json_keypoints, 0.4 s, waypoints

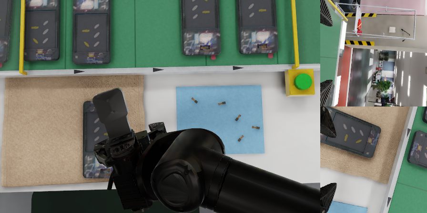R 376 -118 62, 31 11 -95, 30 -95 -1, 84. L 497 362 165, 100 9 -4, 9 -99 8, 95. Camera 341 -201 840, 12 2 -99, -2 -100 -3
{"right": {"points": [338.7, -131.1, 174.9, 360.4, -68.8, 62.0, 391.2, -168.2, 61.0]}, "left": {"points": [377.2, 350.9, 169.2, 501.9, 304.7, 169.1, 491.5, 418.4, 160.4]}}

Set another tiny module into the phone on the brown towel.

{"right": {"points": [381.8, -206.0, 179.2, 396.2, -161.3, 64.4, 427.6, -215.5, 64.3]}, "left": {"points": [377.2, 350.9, 169.2, 501.9, 304.7, 169.1, 491.4, 418.4, 160.4]}}
